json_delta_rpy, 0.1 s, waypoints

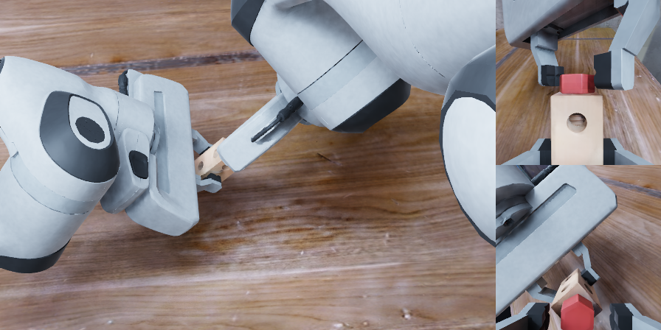R 511 -36 141, 0 64 -77, 74 -52 -43, 45. L 509 4 99, 0 -77 -64, -100 0 0, 29. Camera -19 16 893, 55 -6 -83, -11 -99 0

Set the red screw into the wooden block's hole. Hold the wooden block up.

{"right": {"position": {"x": -2.1, "y": 0.3, "z": 3.7}, "rotation": {"roll": 0.3, "pitch": 0.0, "yaw": 0.1}, "grip": 0.59}, "left": {"position": {"x": 0.2, "y": 0.6, "z": -0.2}, "rotation": {"roll": 0.1, "pitch": -0.1, "yaw": -0.1}, "grip": 0.00}}
